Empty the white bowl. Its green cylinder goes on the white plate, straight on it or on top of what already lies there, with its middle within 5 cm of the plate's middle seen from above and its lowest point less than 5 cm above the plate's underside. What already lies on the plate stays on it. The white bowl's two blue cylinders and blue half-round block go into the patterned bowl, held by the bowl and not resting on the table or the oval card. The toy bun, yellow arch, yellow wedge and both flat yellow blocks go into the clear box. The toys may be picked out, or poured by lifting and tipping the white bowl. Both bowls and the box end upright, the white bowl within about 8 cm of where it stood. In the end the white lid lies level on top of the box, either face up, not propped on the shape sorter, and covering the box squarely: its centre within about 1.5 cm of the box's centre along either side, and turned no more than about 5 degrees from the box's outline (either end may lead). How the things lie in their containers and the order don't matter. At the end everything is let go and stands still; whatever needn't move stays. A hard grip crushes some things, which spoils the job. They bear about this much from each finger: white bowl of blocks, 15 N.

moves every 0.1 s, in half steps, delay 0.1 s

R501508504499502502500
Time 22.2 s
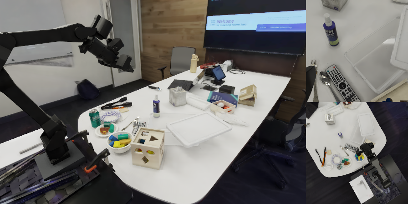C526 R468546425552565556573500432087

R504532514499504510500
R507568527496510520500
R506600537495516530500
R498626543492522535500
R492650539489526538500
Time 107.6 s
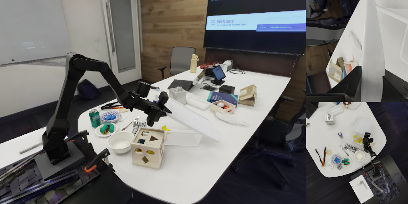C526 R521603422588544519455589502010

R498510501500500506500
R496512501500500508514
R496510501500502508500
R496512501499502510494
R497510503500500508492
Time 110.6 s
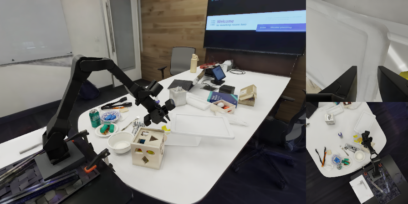C526 R518616424562577515422562503019

R496510499499500510500
R496510499499502510500
R496510501499500510500
R498510501501500511500
R496512499501500511500
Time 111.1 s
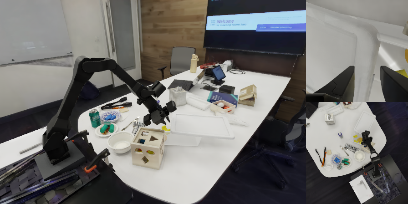C526 R517618424555582515417555504021

R496510499499500510500
R496512499499500510500
R498510499502500509500
R496510499502500509500
R496510499499500510500
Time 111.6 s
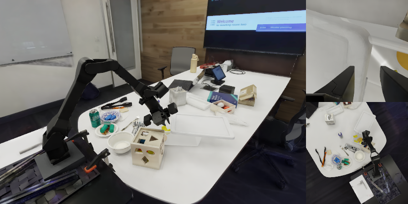C526 R517621424549586516413549504021

R496508501499500510500
R496510499501500511500
R498510499500500506500
R498510499500500508500
R498510499502500509500
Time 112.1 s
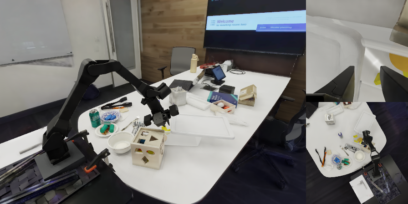C526 R516623424542589516410542504021

R496508499502500509500
R497508497500502508500
R498508499500500508500
R498504499
R498504499
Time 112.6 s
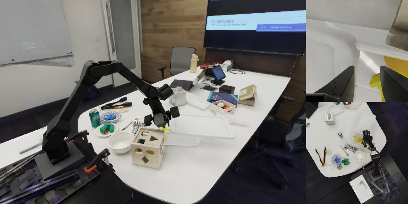C526 R516624424537592516407537505021

hold
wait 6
R500482500500500500491
R500464500500500500491
R511442503495486496488
R522432509487472494489
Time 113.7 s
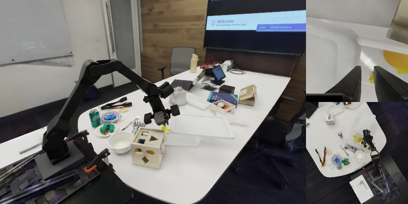C526 R516620424536592516407536503006

R517458505472436488500
R506486502461406482500
R499502498456392480500
R500502500456394480500
R500500500456394480500
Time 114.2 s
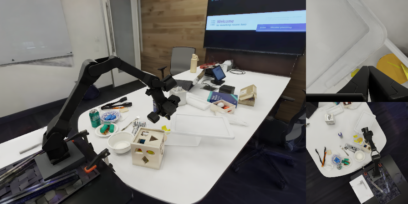C526 R519613424536592516433538436000

R500500500456394480500
R509484505467422486500
R519472508478450491500
R515478505491480495500
R504494501498494499500
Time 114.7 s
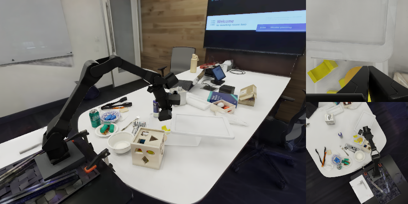C526 R521610426536592516495519402000

R499504498
hold
hold
R513502506501496496500
R542512521504486487500
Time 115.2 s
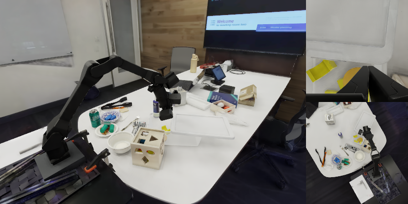C526 R521610426536592516496519402000

R581520537506472475500
R612528546505462462500
R627532549502458452500
R629530545499456448500
R614530536495458446500
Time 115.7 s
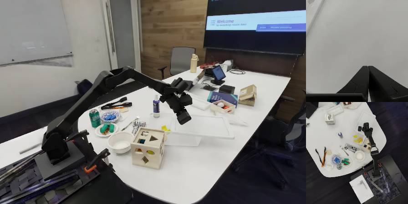C526 R545617435554578532529518406000

R596522527493464448500
R572518517492474456500
R541510508495484474500
R515504505499494489500
hold
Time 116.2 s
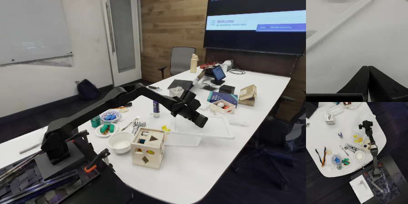C526 R563622440568559544554500416000

hold
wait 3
R501506498
R500510500
R501504498
R499504502
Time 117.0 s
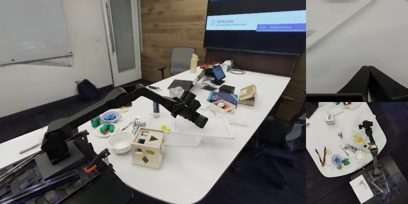C526 R563623440568558544554500416000

R499506502
hold
R500506500
R502506501
R501508498
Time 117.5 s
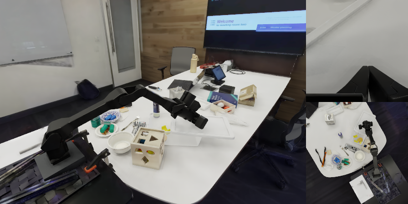C526 R563625440568558544554500416000

R501506498
R499506502
R501504502
R502506499
R502506501
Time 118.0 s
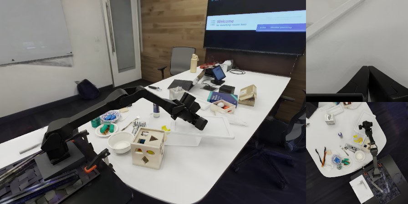C526 R563626440568558544554500416000

R499504502
R500506500
R498512499
R500500500
R500500500
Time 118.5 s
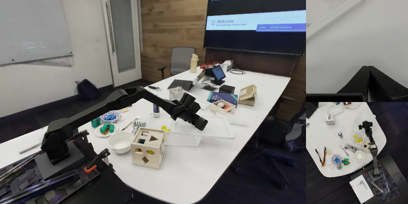C526 R564627440569558544554500416000

hold
hold
hold
R489506507
R483508516
R485506514
